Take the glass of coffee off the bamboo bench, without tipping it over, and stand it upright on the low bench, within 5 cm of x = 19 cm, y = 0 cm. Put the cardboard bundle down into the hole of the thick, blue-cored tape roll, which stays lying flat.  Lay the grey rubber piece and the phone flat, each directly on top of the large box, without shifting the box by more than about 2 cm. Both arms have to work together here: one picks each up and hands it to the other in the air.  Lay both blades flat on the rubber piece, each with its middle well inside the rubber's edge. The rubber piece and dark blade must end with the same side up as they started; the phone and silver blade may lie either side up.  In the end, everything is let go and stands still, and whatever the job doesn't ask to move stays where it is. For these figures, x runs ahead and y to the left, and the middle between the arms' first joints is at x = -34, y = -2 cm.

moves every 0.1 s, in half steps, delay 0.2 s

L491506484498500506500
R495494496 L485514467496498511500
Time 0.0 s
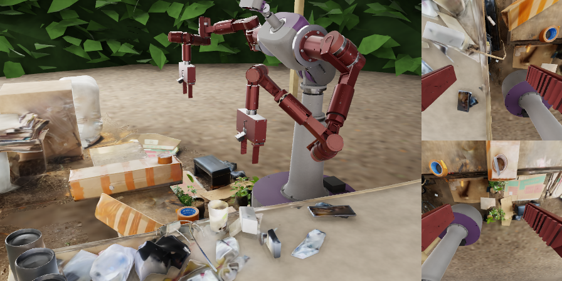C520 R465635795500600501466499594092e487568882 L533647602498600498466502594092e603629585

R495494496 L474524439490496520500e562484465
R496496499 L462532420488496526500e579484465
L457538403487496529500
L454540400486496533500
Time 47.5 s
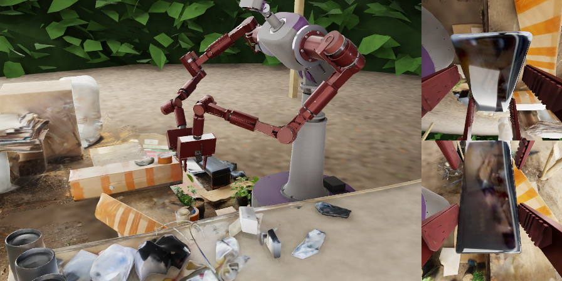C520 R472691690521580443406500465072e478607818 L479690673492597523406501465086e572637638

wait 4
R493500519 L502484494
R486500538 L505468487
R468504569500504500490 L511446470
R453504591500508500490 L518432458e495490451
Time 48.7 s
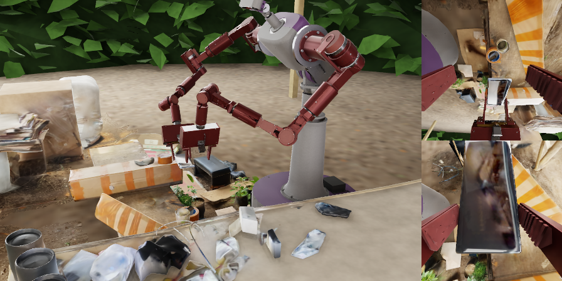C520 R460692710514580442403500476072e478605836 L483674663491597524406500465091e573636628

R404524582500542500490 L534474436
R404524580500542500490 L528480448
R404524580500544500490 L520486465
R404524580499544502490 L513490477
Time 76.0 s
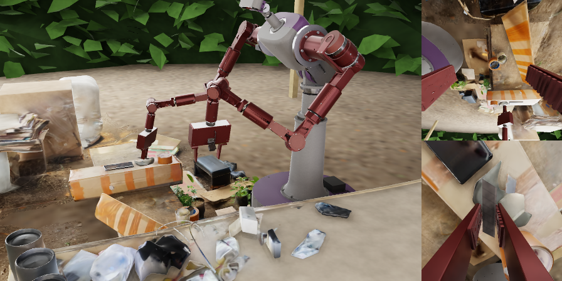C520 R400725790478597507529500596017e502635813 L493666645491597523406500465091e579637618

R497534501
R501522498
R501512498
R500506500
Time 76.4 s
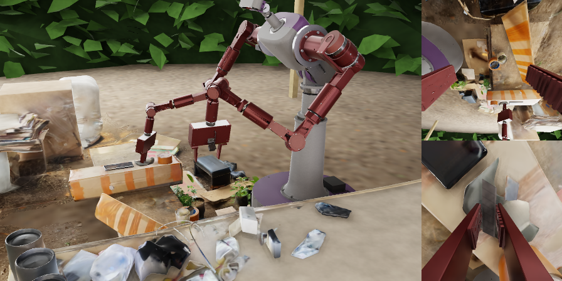C520 R399732792478597507529500596017e500633812 L493666645491597523406500465091e579637618

hold
hold
hold
R498498499500500500514
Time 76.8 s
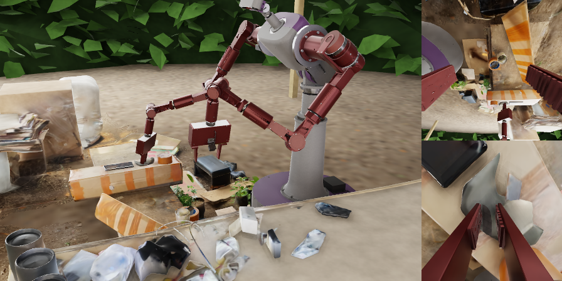C520 R399733792478597507529500596017e499633812 L493666645491597523406500465091e579637618

R500500500500500500512
hold
hold
hold
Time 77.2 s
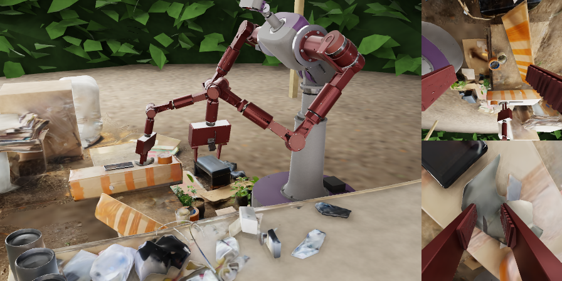C520 R398733792478597507529500596030e499633812 L493666645491597523406500465091e579637618

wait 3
R500480500
R500462500
R513442500
R525426501
R527434502
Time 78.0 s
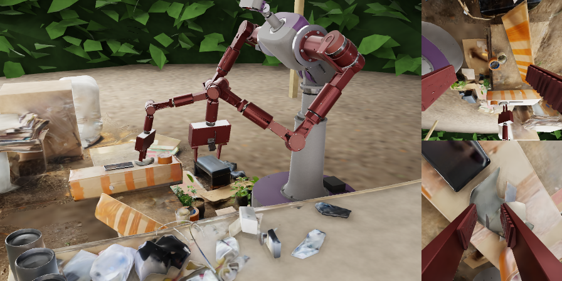C520 R398726791477597507529500596029e501634813 L493666645491597523406500465091e579637618

R525446501
R521462501e510506525
R513476500e503502520
R506490502
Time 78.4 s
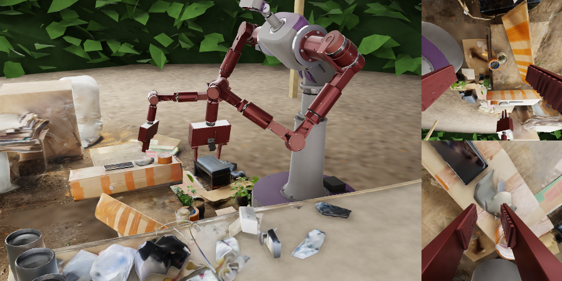C520 R403713791477597507529500596029e506638817 L493666645491597523406500465091e579637618

hold
hold
hold
hold
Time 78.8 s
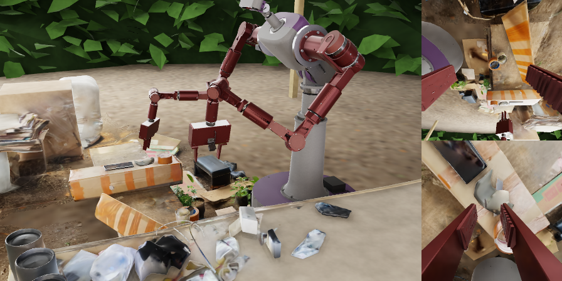C520 R404711791478597507529500596029e506638820 L493666645491597523406500465091e579637618

hold
hold
hold
hold
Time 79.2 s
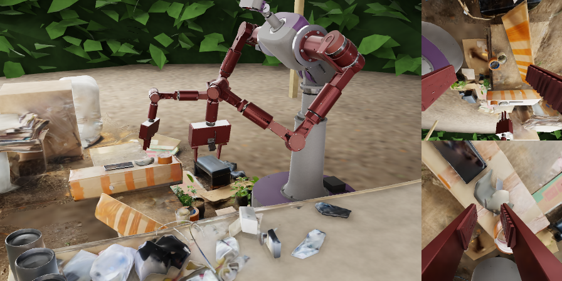C520 R404711791478597507529500596029e506638820 L493666645491597523406500465091e579637618

hold
hold
hold
hold
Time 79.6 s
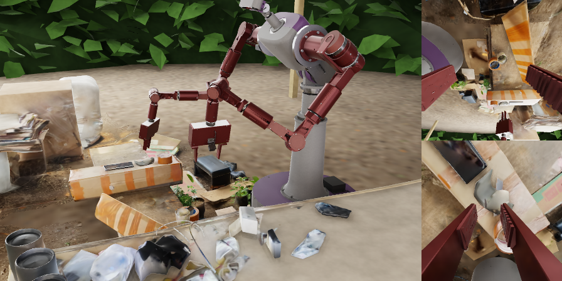C520 R404711791478597507529500596029e506638820 L493666645491597523406500465091e579637618

hold
hold
hold
hold
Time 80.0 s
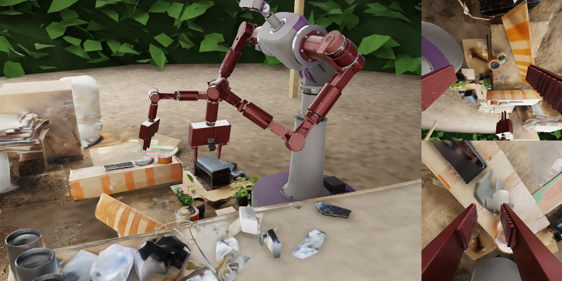C520 R404711791478597507529500596029e506638820 L493666645491597523406500465091e579637618

done
